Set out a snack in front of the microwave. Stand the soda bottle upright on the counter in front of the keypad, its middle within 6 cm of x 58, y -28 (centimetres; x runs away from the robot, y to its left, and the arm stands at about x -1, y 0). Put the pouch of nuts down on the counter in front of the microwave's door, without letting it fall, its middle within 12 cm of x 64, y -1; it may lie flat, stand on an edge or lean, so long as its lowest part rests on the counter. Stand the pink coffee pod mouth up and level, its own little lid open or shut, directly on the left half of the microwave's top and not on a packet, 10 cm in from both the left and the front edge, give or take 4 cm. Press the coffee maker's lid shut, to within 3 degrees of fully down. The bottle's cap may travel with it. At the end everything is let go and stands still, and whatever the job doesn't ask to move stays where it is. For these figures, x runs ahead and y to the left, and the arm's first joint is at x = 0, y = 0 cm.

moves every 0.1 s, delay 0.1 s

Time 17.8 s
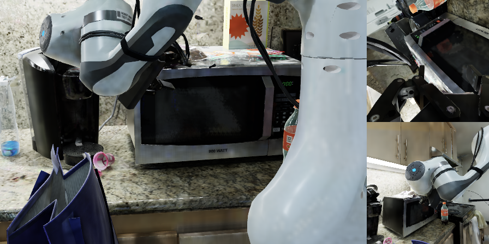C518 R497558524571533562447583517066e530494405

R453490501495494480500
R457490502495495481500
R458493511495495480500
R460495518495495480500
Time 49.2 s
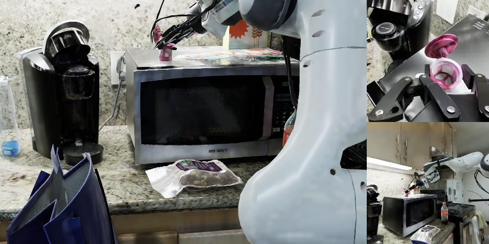C518 R485551585431557544554500584050e547511439

hold
hold
R500501501500500500529
R500501501500500500529
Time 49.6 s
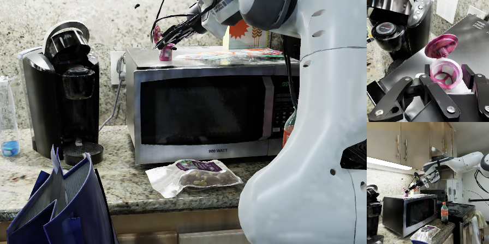C518 R485551585431557544554500584050e547511439

R500501501500500500529
R500499501500500500521
R500497502501500500512
R500497502
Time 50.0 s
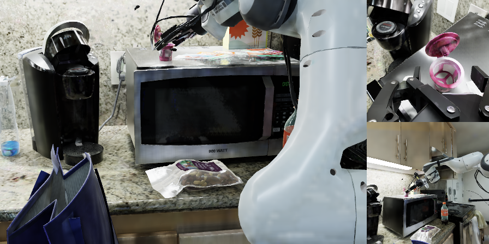C518 R485552585431557544554501584078e547511439

R500497502
R500497502
R500497502
R500498501
R500498501
hold
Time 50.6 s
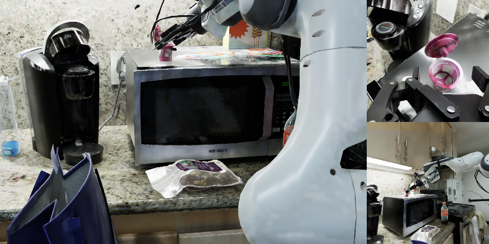C518 R485551585431557544554500584079e547511439

hold
R515486490
R531473479501500501500
R528464469502500504460
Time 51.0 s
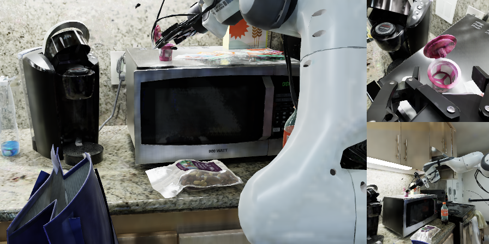C518 R487550586431557545555500584079e548510438

R517461459503499506460
R492470457504499507460
R472479460504499508460
R460487464505500508460
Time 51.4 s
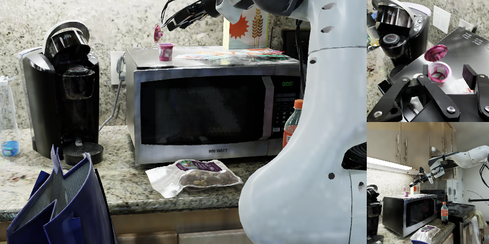C518 R492537579428550548556500583050e550504430

R471495475503501505460
R472497480504502505464
R470495484504502506475
R463491486505502507485
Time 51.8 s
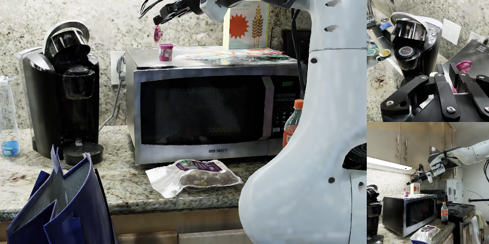C518 R481532572425543550555500583010e547500423

R472495488504502505495
R469495493504502505500
R467495498504502505500
R462494501505502506500
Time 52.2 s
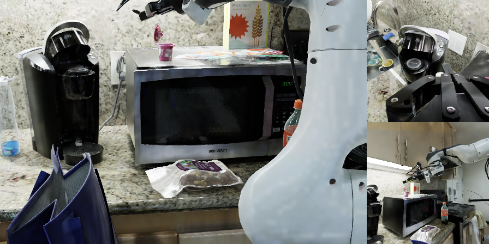C518 R470529569423537552556500583000e545499422

R457496508504502506500
R455498515504502506500
R454498523504501507500
R467499522503501506500
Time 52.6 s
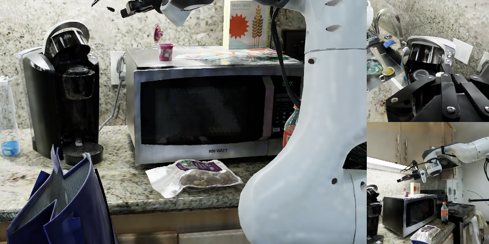C518 R458528568423532555558499582000e542500424

R467499526503501506500
R466499529504501506500
R459498531504501506500
R465500527504501505500
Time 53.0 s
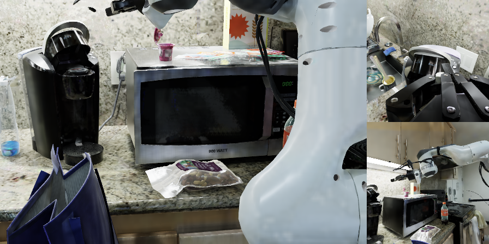C518 R448527573422528556558500581000e538505430

R463501529503501504500
R462501530503501505500
R459499532503502505500
R465501528502502505500
